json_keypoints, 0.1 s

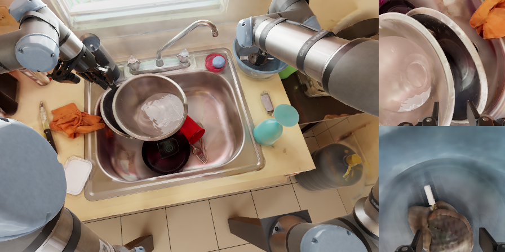R 680 -403 173, 0 0 -100, -86 50 0, 69. L 603 200 242, -15 -29 -94, 41 85 -33, 37. Camera 146 -5 895, 36 -7 -93, -18 -98 0
{"right": {"points": [679.7, -402.5, 293.2, 718.2, -425.3, 173.2, 641.0, -380.4, 173.1]}, "left": {"points": [621.3, 235.4, 355.0, 614.8, 224.3, 232.3, 591.3, 176.1, 251.1]}}

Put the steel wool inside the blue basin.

{"right": {"points": [680.3, -401.6, 306.2, 719.5, -424.9, 186.2, 640.8, -379.1, 186.1]}, "left": {"points": [621.4, 235.6, 355.1, 614.8, 224.3, 232.5, 591.4, 176.4, 251.2]}}
